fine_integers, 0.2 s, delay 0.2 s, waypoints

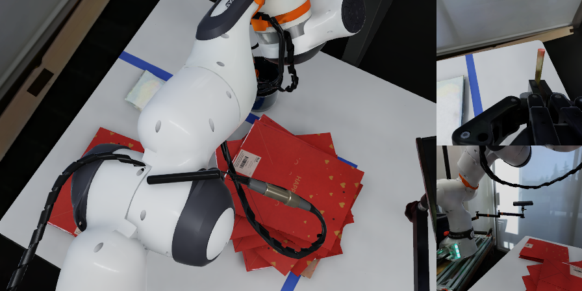R 809 -123 243, 45 61 -66, 79 -61 -2, 7. Camera 50 -183 1251, 40 5 -91, 12 -99 0
80851,-12317,24258,-22964,-11264,-10355,717

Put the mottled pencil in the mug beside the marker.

78683,-14856,18228,-22948,-11450,-10357,0
